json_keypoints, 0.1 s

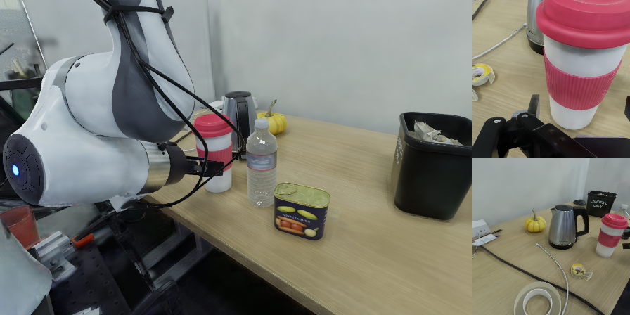R 385 19 93, 83 35 -43, 40 -92 1, 87. Camera 116 -400 355, 59 67 -46, 74 -68 -5
{"arm": {"points": [285.1, -23.1, 144.8, 363.4, 68.3, 92.2, 405.9, -30.1, 93.7]}}

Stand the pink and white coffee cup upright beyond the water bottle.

{"arm": {"points": [288.6, -20.1, 145.5, 368.4, 71.2, 94.9, 409.6, -27.7, 94.9]}}
